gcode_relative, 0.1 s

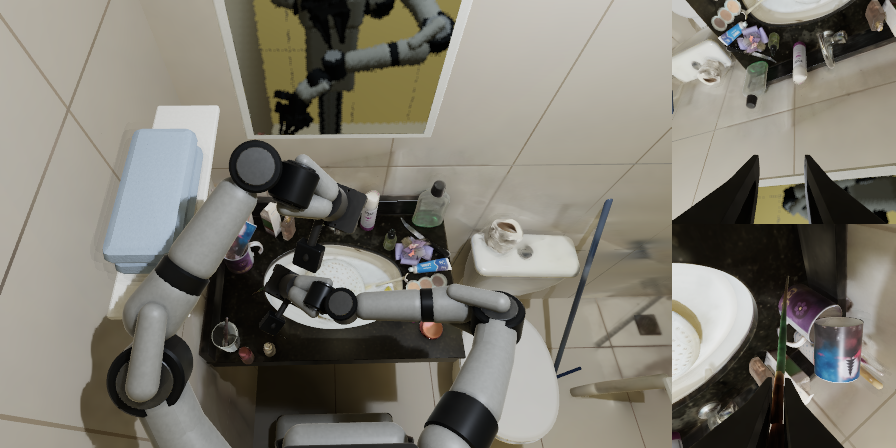R 386 146 220, 42 46 -79, 26 77 58, 8. L 389 -3 547, 39 -24 -89, 45 89 -4, 28. Camera -4 27 1196, 49 -3 -87, -3 -100 1

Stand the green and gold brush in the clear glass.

T1 G91 G1 X-5.5 Y8.6 Z5.5 A-2.3 B-0.3 C3.7 S0.0
T2 G91 G1 X0.0 Y0.0 Z0.0 A0.0 B0.0 C0.0 S29.9
